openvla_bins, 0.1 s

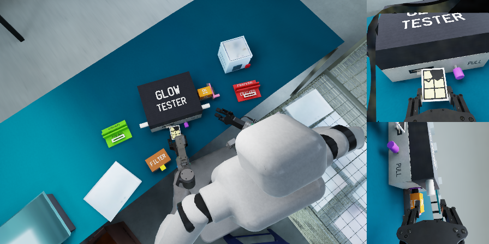R 169 -45 1208, -85 -47 22, 2 -46 -89, 41. L -35 72 1233, -21 -69 70, 98 -20 10, 49. Camera 1263, 1 -27 -96

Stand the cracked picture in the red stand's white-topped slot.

128 128 127 122 127 128 149 132 127 127 133 127 133 136
